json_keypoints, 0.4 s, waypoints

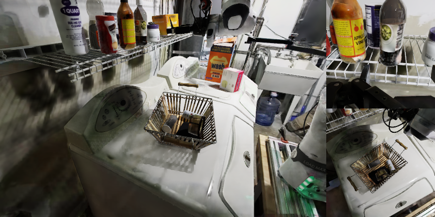R 663 -130 389, 98 14 -15, 14 -99 1, 83. Camera 351 608 456, 34 -78 -52, -90 -42 5
{"arm": {"points": [545.6, -146.4, 407.4, 655.8, -79.0, 388.5, 670.2, -180.9, 389.2]}}

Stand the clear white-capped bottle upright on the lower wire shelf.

{"done": true}
